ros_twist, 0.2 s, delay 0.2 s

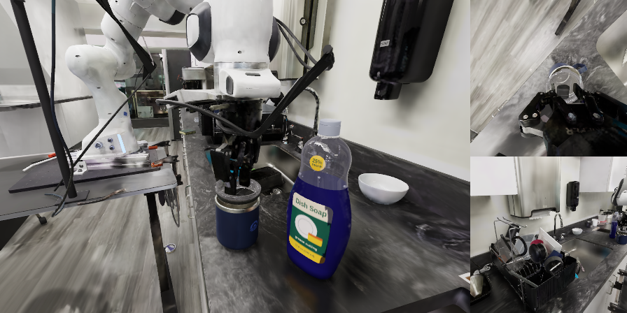R 244 -638 272, -2 1 -100, 83 56 -2, 49. Camera 89 -971 464, 39 86 -33, 91 -41 0

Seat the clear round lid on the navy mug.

twist: {linear: {x: -0.001, y: -0.001, z: -0.011}, angular: {x: 0.00, y: 0.00, z: 0.01}}
gripper: {position: 0.057}
